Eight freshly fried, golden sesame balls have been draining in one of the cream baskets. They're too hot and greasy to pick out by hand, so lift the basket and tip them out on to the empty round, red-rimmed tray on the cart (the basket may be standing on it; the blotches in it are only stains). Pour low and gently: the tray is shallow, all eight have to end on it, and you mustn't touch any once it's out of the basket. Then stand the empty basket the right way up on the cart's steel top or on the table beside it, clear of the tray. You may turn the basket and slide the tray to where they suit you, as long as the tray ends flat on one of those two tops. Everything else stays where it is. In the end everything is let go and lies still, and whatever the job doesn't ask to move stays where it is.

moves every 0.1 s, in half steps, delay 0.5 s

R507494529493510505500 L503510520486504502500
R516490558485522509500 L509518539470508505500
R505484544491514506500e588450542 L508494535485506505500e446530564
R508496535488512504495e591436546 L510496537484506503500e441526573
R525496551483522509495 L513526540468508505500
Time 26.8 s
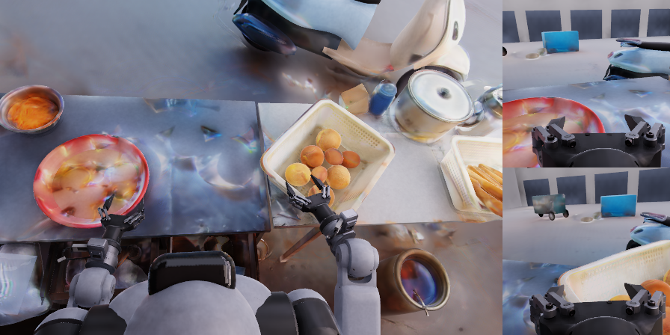C559 R572708369463529588592502539090e599715218 L442740359509527596600500491090e432720197

R516496538488514504500 L506506536483506505500
R520494533490512504500e547464549 L505518528481510509500e340438608
R530498535487516506500e550458557 L509532529476508504500
R533494537488516504500 L497524533479508510500
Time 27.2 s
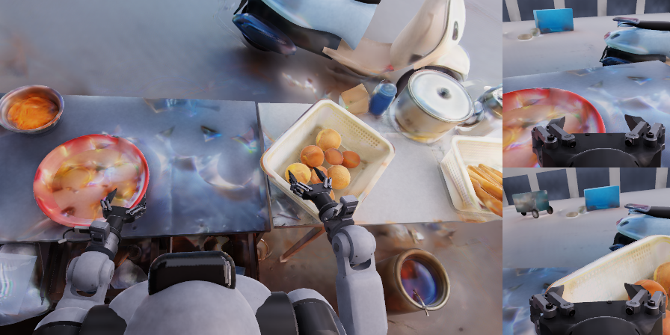C559 R574706378472534590596509527089e610711227 L443743364512542590599501487090e423724207

R527496530490512504494 L502522524483506507500e425442598
R522496523492510503494e535452529 L501518520487504506500e450454575
R521498517494508503495e539436518 L501516516490502504500
R518504511494506501500 L500512514492502503500
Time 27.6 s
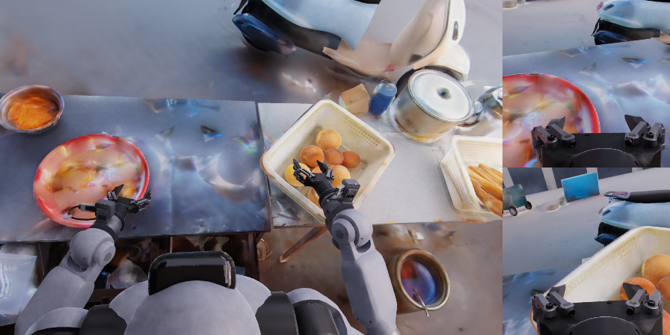C559 R579705385481542589598517513086e621703238 L445747370515557581598499483090e397719228

R518502511496506501500 L500514510492502503500e478472538
R514498512496506501500e524448512 L498510511494502503500e480472536
R514500510496506503500e530434511 L497510509494502501500
R516500510496506501500 L497510509492502501500
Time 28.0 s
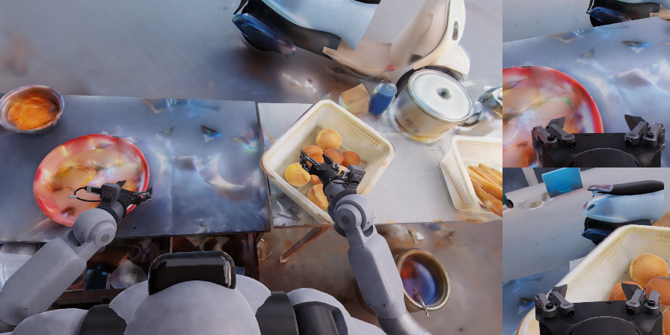C559 R584704391487547587598521504081e628697247 L446751374516566573598500479090e380708247

R513504508 L499510506494502501500e487478531
R507500505 L497504507
R504502501e506480501 L496502503
Re506480501
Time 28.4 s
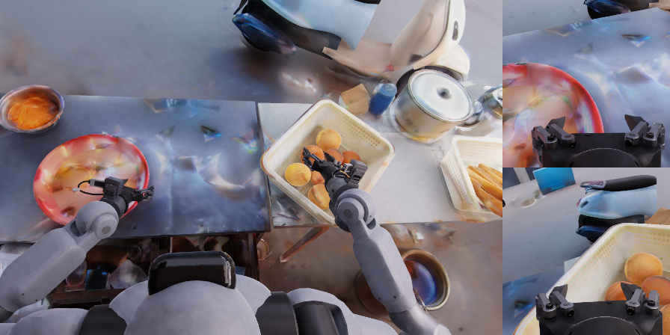C559 R586704393490549586597522499080e633688250 L446754376516570569597500477090e377704254

hold
hold
hold
hold
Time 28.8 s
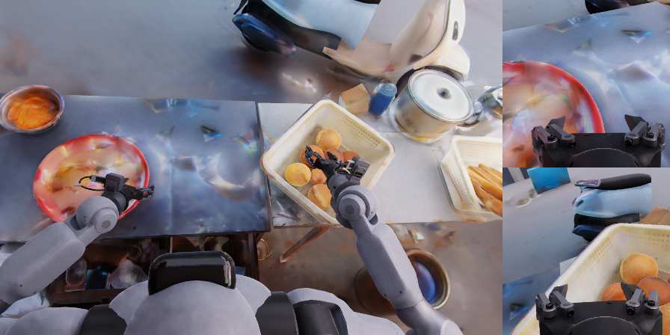C559 R588704394491550586597523497080e635683251 L446755377517572567597500476090e376701258

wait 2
R506506511507506503500 L498528512494502503500
R512512522515512506500 L498556525490504504500
R506520513509508505500 L499546520494502501500
R511522518507510507495 L499538516494502501500
R522516533514514510495 L505540519494504501500e498486539
R529526542508516511493 L527526516496506501500e501488544
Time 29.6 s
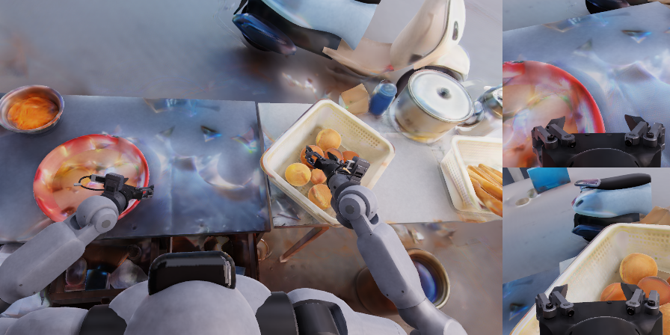C559 R589704395492549587597523496080e635681251 L446756378516573566597500476090e376701258

R535526551504518512495e510474549 L548508508498508500500
R538514548499514508494e510472549 L570498509500508500500
R537514538493510507500 L574500508500508500500
R537504536491508508500 L578500507500510500500e518502550
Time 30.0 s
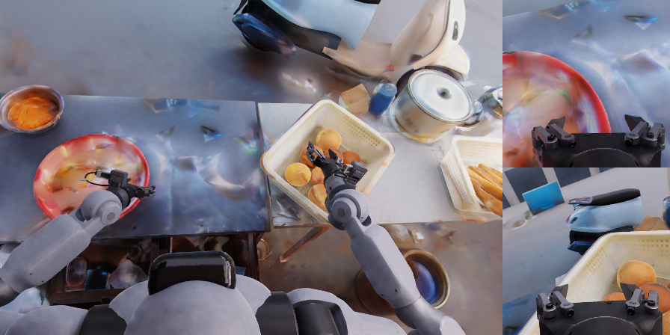C559 R592706400497540592595528490077e635681252 L446765382517576562597500474090e377702264

R522504523494504503500 L551500504500508498500e505486540
R524500520492504501500 L553500503500508498500
R526504522485504505500 L563502504500508500500
R535494529487504504500 L584500502500510498500e529506550
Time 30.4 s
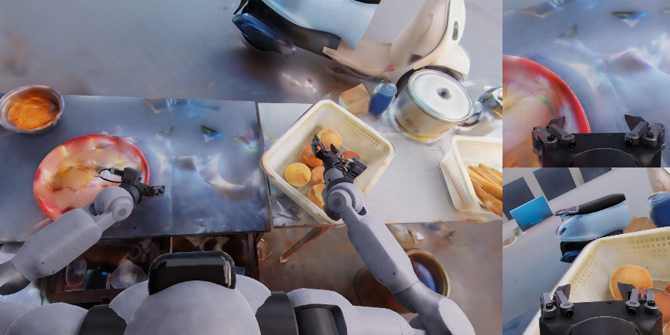C559 R598709409504538592591536481070e637678260 L456767384519577561595500470090e380703272

R523496518492502503500 L555502499500508498500e511486543
R521500515490502504495 L549504502500508500500
R525502516485502505495 L563504504498508500500
R532494521485502505500 L584504502498510498500e536500555
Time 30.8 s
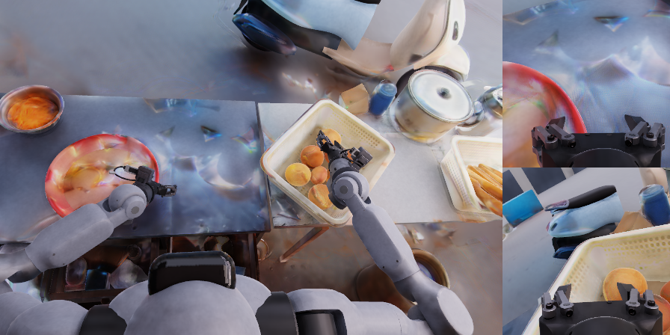C559 R603710414505545589589538475069e637678266 L466767385522577560594501465090e383703280

R521496515492502501500 L554504497498508498500e515482544
R518498511492502501500 L544504499500508502500
R515504508488500502500 L551504504500506500500
R522496511490500504500e502484522 L559502500500508498500e525488542
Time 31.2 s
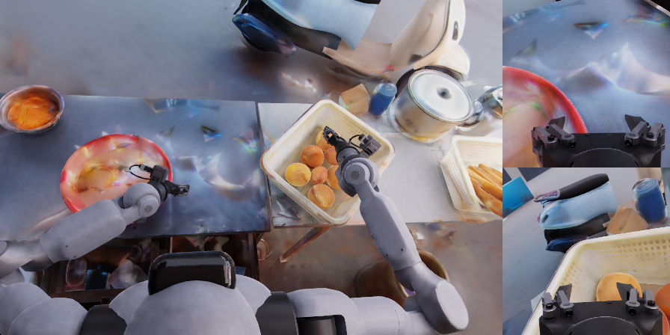C559 R608710418505553585588538471067e636679271 L478767387525577559592501461090e387703288

R518500509490500504500e503478518 L546504498498506500500e515474544
R517500507492500499500 L535504500
R509502505 L526504498500504500500
R509502503494500501500 L522504496e502474524
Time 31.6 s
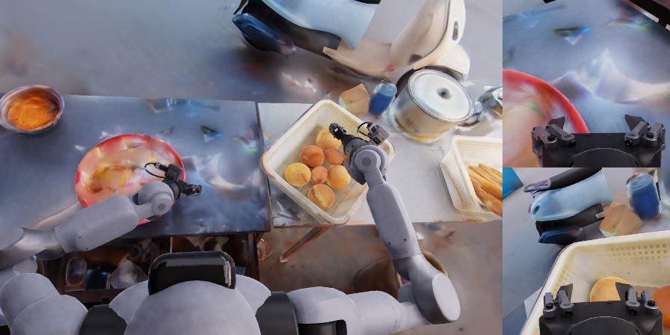C559 R613709420505560580587537467065e635680276 L489767388527577558590501456090e392702296

R512504502492500501500e502482514 L522504496498504498500e501466530
R515498506492500501500e504476513 L519504495
R519500505492500501500 L519504495
R517500505492500501500 L521504494e506474525
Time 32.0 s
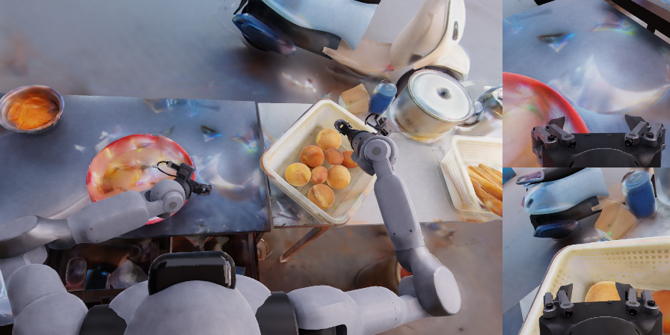C559 R616708422504564577586537465065e635678280 L497767389529577557589501454090e396700303

R515502504492500501500 L521504494500504498500e507466529
R509502503e502482510 L515506495
R504502501e505480503 L511504494
R504502499 L509504492e503494508
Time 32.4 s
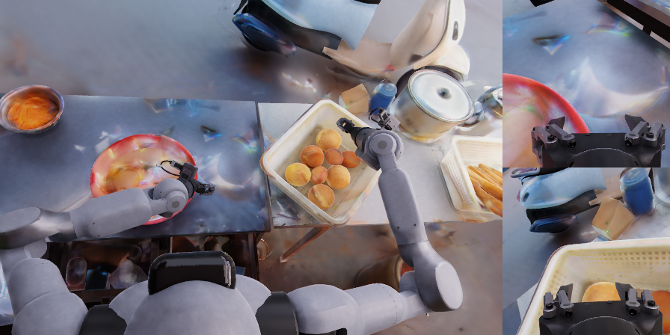C559 R618708423503568574586536464065e635676282 L499767389530577556588501453090e397696307

L509504492e503494508
L509504492
R498504500 L509504492
L505504493
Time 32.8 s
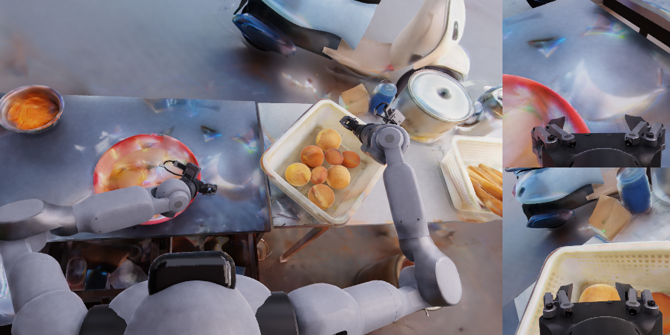C559 R621708423502571571586535462065e634675285 L502767389531577556588501452090e398692311

L503504495
L503504495
L503504495
L503504495
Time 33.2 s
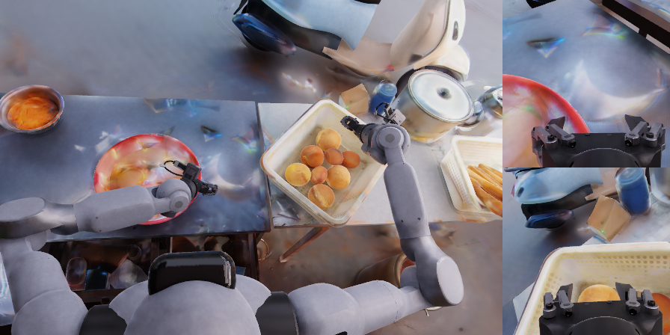C559 R621708423502571571586535462065e634674284 L502767389531577556587500452090e398691311

L503504495
L501504496
L501504496
L501504496
L501504496
L501504496
L501504496
L501502496
L501502496
R516498499492500501500 L497474494496502499500
R531494501486500502500 L493444493495504495500
R541486505486502502500 L489414506499504494500
R535490502490502500500 L488434512e477444510
R544494497488504500495 L502434512501500494491e487440516
R550496494486502500495 L507428507499502494491
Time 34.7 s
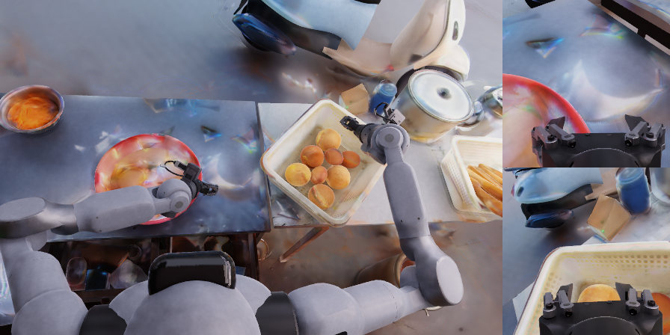C559 R622708423502572569586534462065e634673285 L503767388532577555587499451090e397690311

R563494491484504501500e491360510 L511414514501504494494
R563494487488504500500e484358511 L506438513
R580488481488506498500e473346511 L511440514501500494494e497444517
R603484475487510496500e460334513 L522432509497502492494e502432522
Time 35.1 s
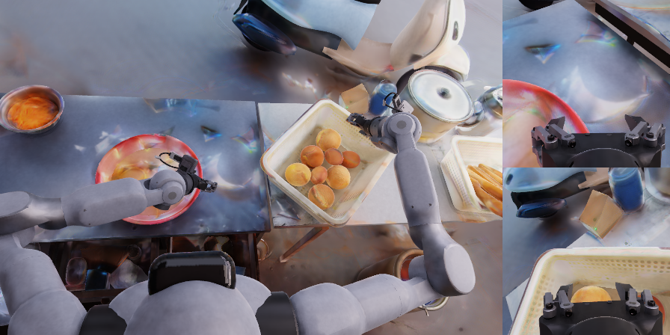C559 R626707424500578563585532459064e635662289 L502756386536578550586494449089e393683312

R616482468487512496500e437320525 L523416518501504494500
R610478469491512493500e440352520 L517442515501502496500
R620474464495514493500e449388511 L519446517499500494494
R606480466497514492500e464430504 L531438515497502492494e513442520
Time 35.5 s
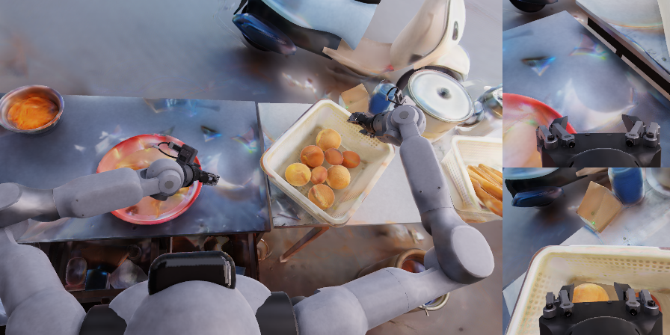C559 R628708424498582557586531459061e633645292 L505745386541578547584488447081e392676314

R574498469497510494500 L538424522498504490500e518428523
R534504484 L520444523
R530504485500504500500e503500493 L524456522501500496494
R536508482502506498500 L541452517497502494494
